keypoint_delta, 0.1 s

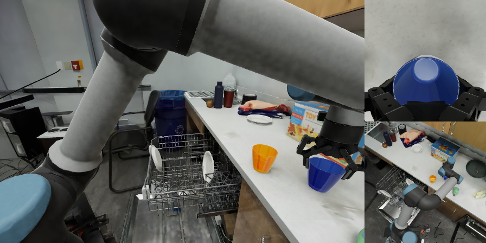R 409 294 351, -1 100 0, 80 1 -60, 72. Camera 1234, 0 36 93, 100 1 0

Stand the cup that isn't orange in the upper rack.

R500487506532501475468500523
